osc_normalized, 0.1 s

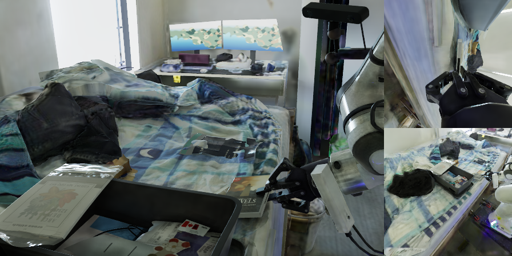R 331 -246 73, 87 2 -49, 49 1 87, 16. Camera 206 490 521, 35 -86 -36, -92 -38 0

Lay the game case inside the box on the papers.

[0.021, 0.006, 0.133, 0.004, 0.021, 0.070, 1.00]
